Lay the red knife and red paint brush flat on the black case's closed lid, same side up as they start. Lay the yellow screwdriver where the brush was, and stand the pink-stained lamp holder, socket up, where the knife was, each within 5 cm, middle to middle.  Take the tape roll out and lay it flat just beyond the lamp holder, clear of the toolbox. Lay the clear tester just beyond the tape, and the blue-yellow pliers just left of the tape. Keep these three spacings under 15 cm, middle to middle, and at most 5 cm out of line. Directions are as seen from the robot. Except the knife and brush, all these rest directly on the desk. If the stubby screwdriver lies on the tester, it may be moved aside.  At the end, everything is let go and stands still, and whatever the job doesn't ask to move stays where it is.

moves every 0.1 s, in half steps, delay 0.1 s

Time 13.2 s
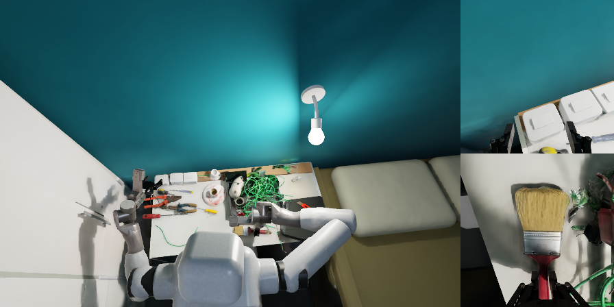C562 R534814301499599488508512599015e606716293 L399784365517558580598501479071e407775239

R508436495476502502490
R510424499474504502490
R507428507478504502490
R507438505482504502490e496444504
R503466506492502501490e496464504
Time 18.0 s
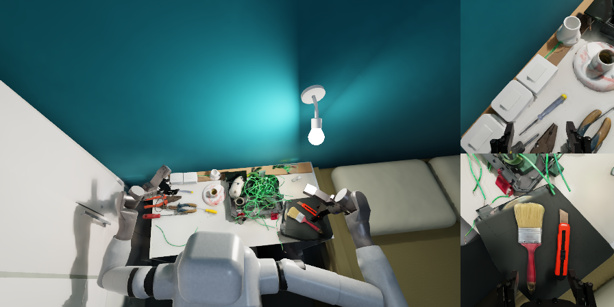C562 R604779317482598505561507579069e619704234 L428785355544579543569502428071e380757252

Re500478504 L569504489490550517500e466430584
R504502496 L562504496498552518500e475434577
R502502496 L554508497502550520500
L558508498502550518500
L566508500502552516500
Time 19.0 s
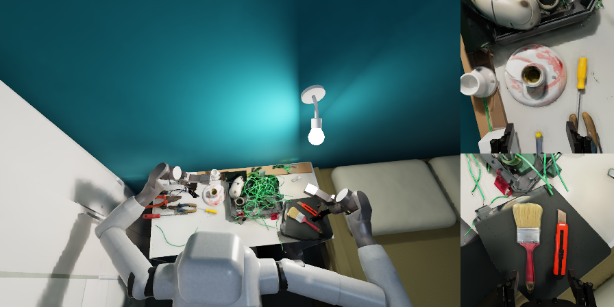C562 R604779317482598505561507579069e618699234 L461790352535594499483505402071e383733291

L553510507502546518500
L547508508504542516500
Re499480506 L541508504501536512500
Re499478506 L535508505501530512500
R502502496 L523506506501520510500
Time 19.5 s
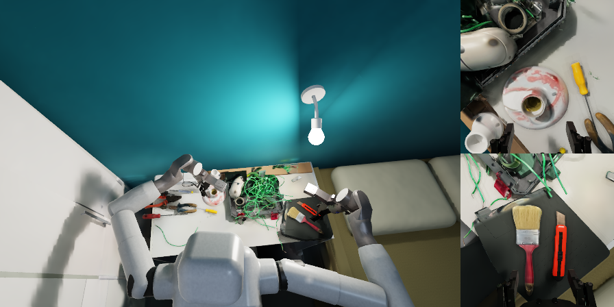C562 R604779317482598506561506579069e618697234 L474793352521597489447502415071e396721307

L518502502501516506500
L508502501500508504500e517476512
Le507482505
L496500504
hold
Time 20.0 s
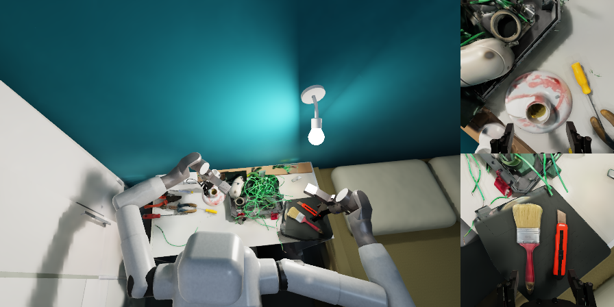C562 R604779317482598505561507579069e618696234 L477793353516598487439500421071e402716311

hold
hold
hold
L502522502
L502548502
L500566496
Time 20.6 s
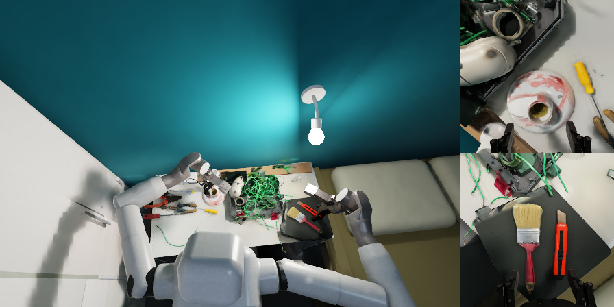C562 R604779317482598505561507579069e618696235 L478796354516598488439500421071e403716311

L497570494e513504505
L498556496e513492507
L492540501
L496522502
L500516498
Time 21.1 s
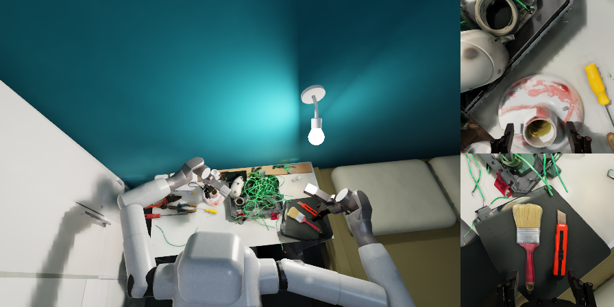C562 R604779317482598505561507579069e618696235 L478808353516598487439500421071e405718312

L500510498500500500460e504488504
L500504498500500500460e502486504
L496500500500502502460
L498500500500500500460
L500500500500500500460
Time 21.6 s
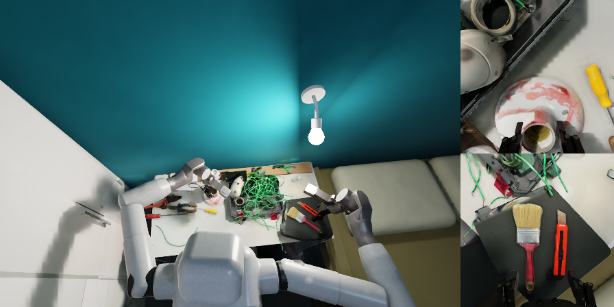C562 R604779317482598505561507579069e618696235 L478810353516598487439500421045e406717313

L500500500500500500460
L500478500
L500456500
L500440504
L500438504e492448501
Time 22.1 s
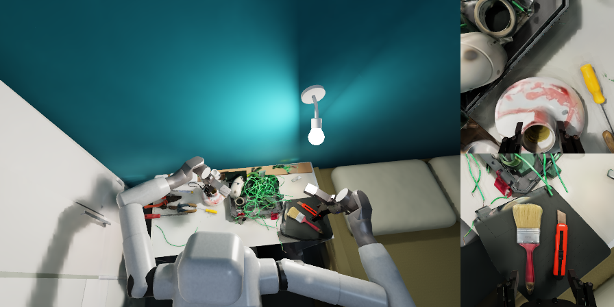C562 R604779317482598505561507579069e618696235 L478805353516598487439499421045e405715313

L500462502e496460500
L495486507
L498500500
hold
hold
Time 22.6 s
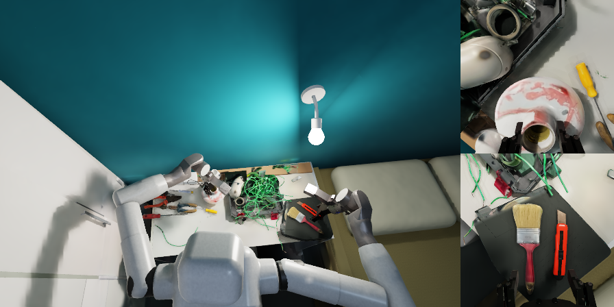C562 R604779317482598505561507579069e618696235 L478799353516598487439500421045e403709312

L502500474
L503500447
L506500411
L507500389
L513500368e464488481
L515502360e470494485
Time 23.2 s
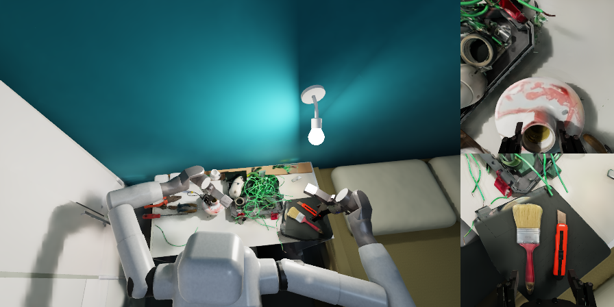C562 R604779317482598505561507579069e618696235 L480799335516598488440500420045e398709310

L519504360
L523504359
L525506367
L527506379
L521522410e514550503
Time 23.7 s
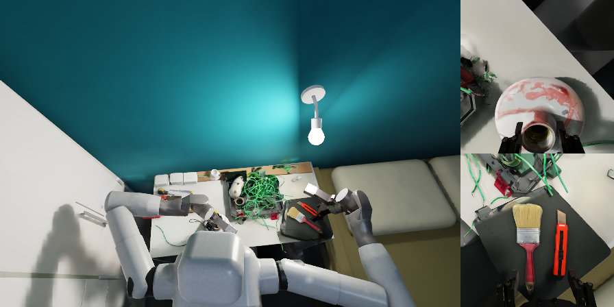C562 R604779317482598505561507579069e618696235 L484800303516598488440500420045e396711308

L516538432e514554501
L509542463
L504538480
L502526496
L500516498
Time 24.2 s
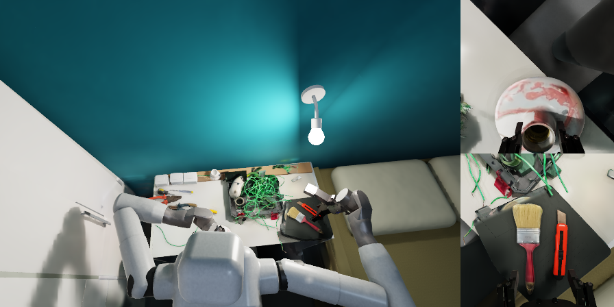C562 R604779317482598505561507579069e618696235 L487808292516598488439500421045e399720309

L500508498500500500522
L500504498500500500522
L500502498500500500519
hold
hold
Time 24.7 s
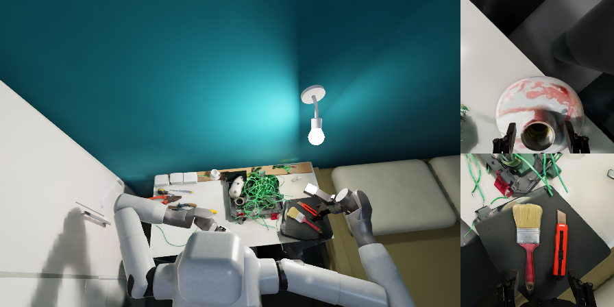C562 R604779317482598505561507579069e618696235 L487809292516598488439500421065e399721308

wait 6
L500476500
L500450500
L493434529499492494465
L481432556499482490465
L461464594497468486477
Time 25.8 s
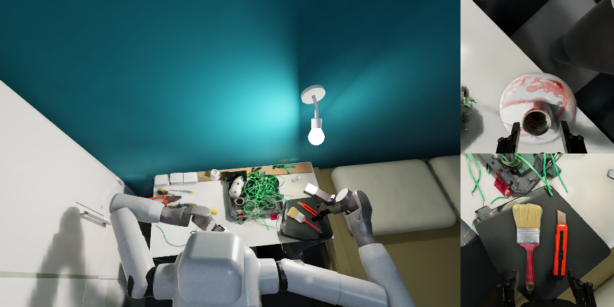C562 R604779317482598505561507579069e618696235 L486800293518597486441499419045e395717307

L451494615494460482494
L445512618492458483500
L450512605493462485500
L456508589495468488500
L463506578497472490500
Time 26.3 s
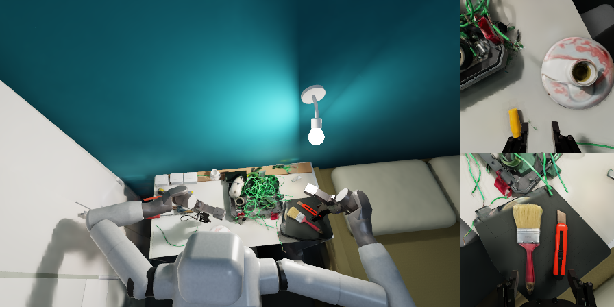C562 R604779317482598505561507579069e618696235 L475799318535593489468501405031e379717294

L473504557497480490500e486518477
L478504544497484492500e490518483
L488502523498492496500
L495500511
hold
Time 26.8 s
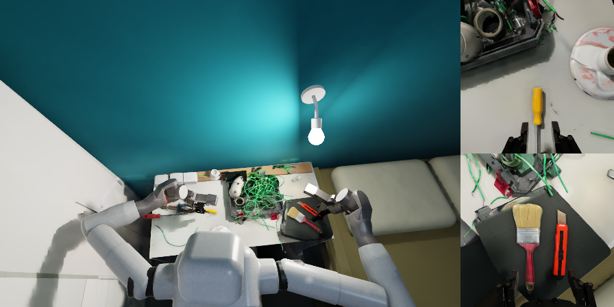C562 R604779317482598505561507579069e618696235 L470800329542591492481500402031e376719290

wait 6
L502520500
L502540500500504500500
L500556498
L500560498
L500548496
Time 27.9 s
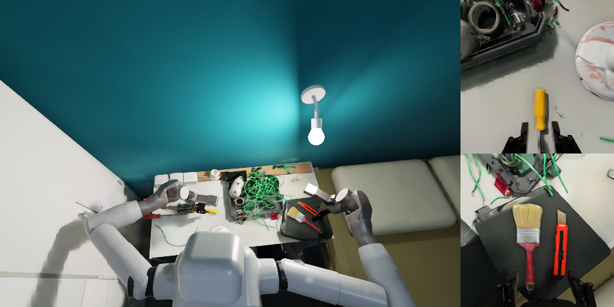C562 R604779317482598505561507579069e618696235 L470807330542590492479501402031e377722291

L497536494
L498524496
L498518496
L500510498500502500470
L498506498500502500470
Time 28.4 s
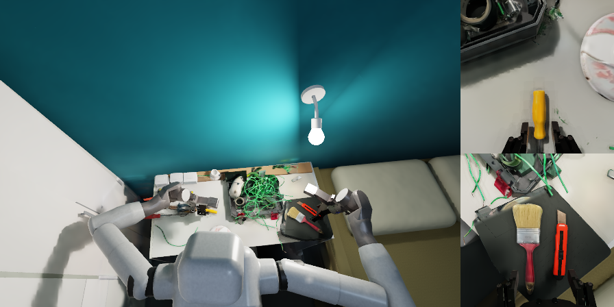C562 R604779317482598505561507579069e618696235 L470814329542590491479500402025e379725292

L498504498500500502482
L498504498498500502485
L498504498498500500485
L498504498500500500485
L517502492
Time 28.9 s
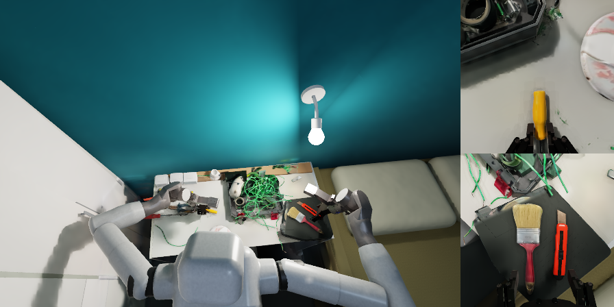C562 R604779317482598505561507579069e618696235 L471814329542590491478500402016e379725292

L539500488
L555480483
L500500500
L500500500500500500490
L479508510501492506490
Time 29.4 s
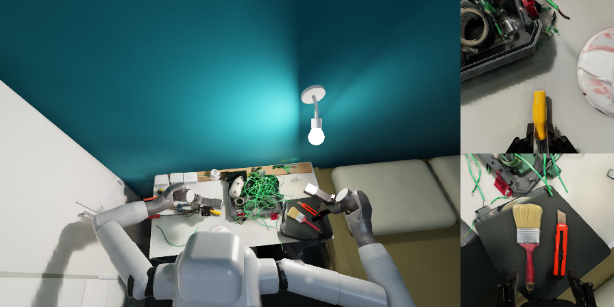C562 R604779317482598505561507579069e618696235 L474813328541591491479500402016e381726294

L506496497
L504498500
L504498500
hold
L506488499500504496490
L510478497499506494490
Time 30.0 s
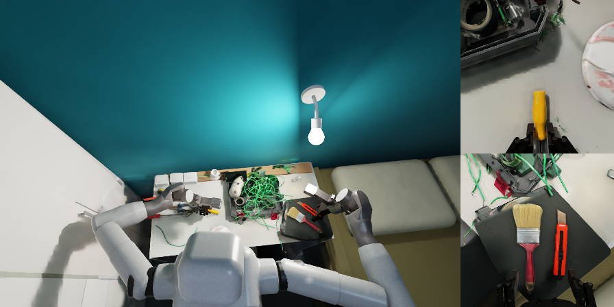C562 R604779317482598506561507579069e618696235 L473814328540591492480500402016e381725293

L516464498
L522456500
L524454500
L524458498
L516474500
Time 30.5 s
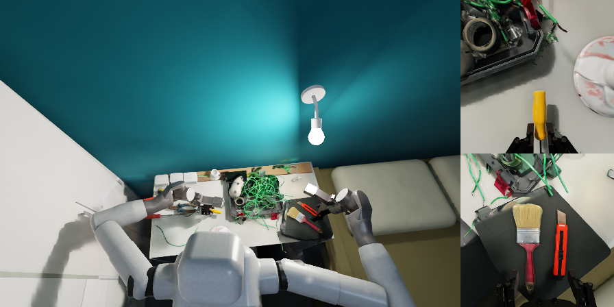C562 R604779317482598506561507579069e618696235 L477806327542590490479500402016e381723294

L508488501
L502494502
L502496502
L502496502
L502496502
L500496502
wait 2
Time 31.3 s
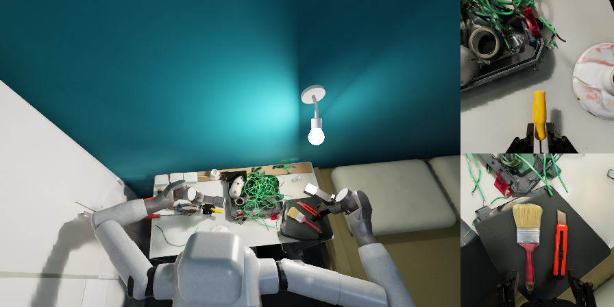C562 R604779317482598506561507579069e618696235 L479804327542590491478500402016e382723295

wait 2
L519488486
L536478472
L564462452500498500490
L578454438
L599456426500498498490
L610464427
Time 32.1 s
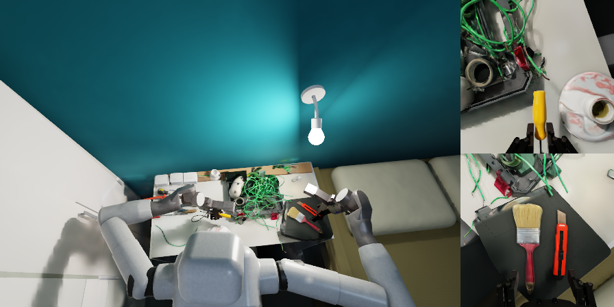C562 R604779317482598506561507579069e618696235 L491796318541591492482500402016e388725300

L622482430500498498490
L629496437500496498490
L629514443
L621530460502498502490
L602550472
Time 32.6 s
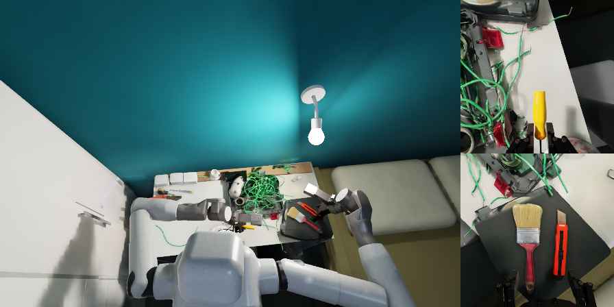C562 R604779317482598506561507579069e618696235 L522794303543590494486500401016e413734310

L582566478
L551574487e557504505
L533572491e539492506
L509558505
L500544504
